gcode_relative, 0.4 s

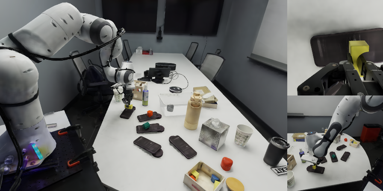R 584 313 70, 1 2 -100, 86 51 2, 15. Camera 83 -608 653, 52 74 -43, 83 -56 3

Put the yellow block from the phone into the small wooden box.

G91 G1 X-0.8 Y-48.5 Z21.4 A0.0 B0.1 C11.3 S0.1
